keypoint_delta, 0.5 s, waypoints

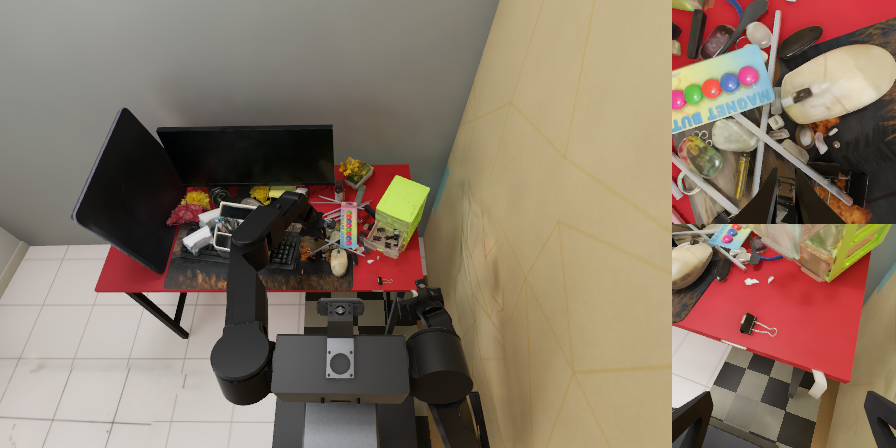R 220 1208 490, -25 62 75, 95 0 32, 99. L -83 1236 735, 44 89 -10, -34 6 -94, 11. Camera 1323, -2 84 54, 100 3 0

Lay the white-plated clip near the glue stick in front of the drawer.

R500500500504500501496500499 L670493350442521567429517548
